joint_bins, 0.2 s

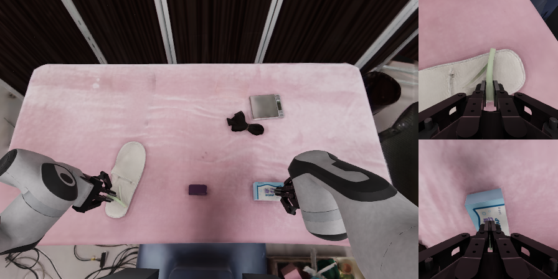R joints -23 -2 19 -163 69 155 -11, 356 -250 71, 18 38 -91, -97 24 -9, 1. L joints 14 4 1 -159 -37 148 120, 325 302 43, -7 -34 -94, -90 43 -9, 10. Camera 223 -26 854, 36 1 -93, 4 -100 0

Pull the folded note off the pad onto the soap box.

128 128 128 128 129 129 128 0 128 128 128 128 128 128 128 0
